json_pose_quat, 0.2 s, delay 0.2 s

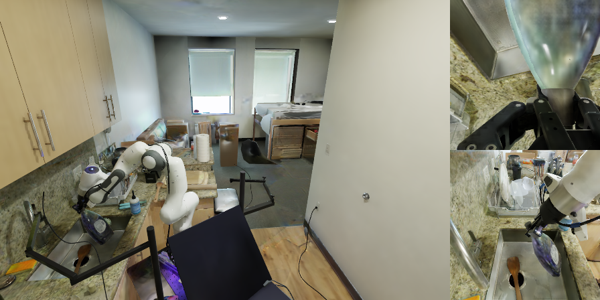R 487 425 360, 40 27 -88, -57 82 -1, 25. Camera -927 480 1156, 70 -62 -34, -66 -75 0
{"arm": {"position": [0.487, 0.425, 0.360], "rotation": [0.240, -0.288, 0.924, 0.069], "gripper": 0.025}}

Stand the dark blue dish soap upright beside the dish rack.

{"arm": {"position": [0.496, 0.415, 0.390], "rotation": [0.262, -0.192, 0.944, 0.051], "gripper": 0.000}}
